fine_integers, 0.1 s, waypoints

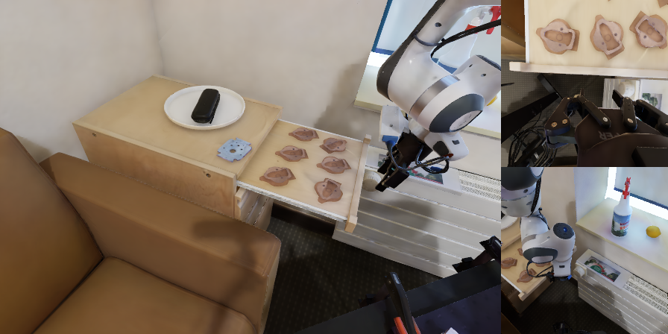R 467 -66 -27, 15 18 -97, 79 -61 1, 70. Camera 45 432 492, 70 -21 -68, -24 -97 5
46705,-6643,-2685,-27192,-13422,-3257,7008

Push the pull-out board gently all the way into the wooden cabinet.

47670,-5784,-4242,-27229,-13539,-3254,7089
